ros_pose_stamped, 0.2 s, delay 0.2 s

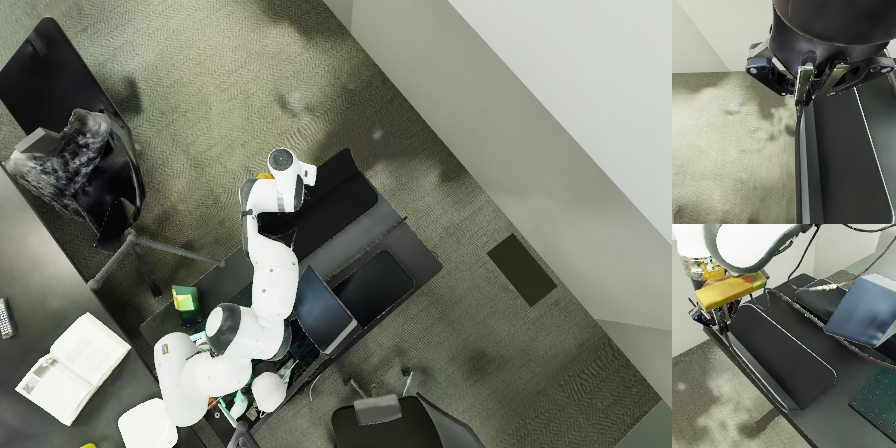R 615 307 169, 2 2 -100, -2 -100 -2, 9. Camera 532 -32 1442, 9 10 -99, 79 -62 1
pose: {position: {x: 0.6152, y: 0.3067, z: 0.1685}, orientation: {x: -1.000, y: 0.012, z: -0.011, w: 0.010}}
gripper: {position: 0.0093}

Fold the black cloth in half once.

pose: {position: {x: 0.6041, y: 0.2992, z: 0.1819}, orientation: {x: -1.000, y: -0.001, z: 0.001, w: 0.003}}
gripper: {position: 0.0003}
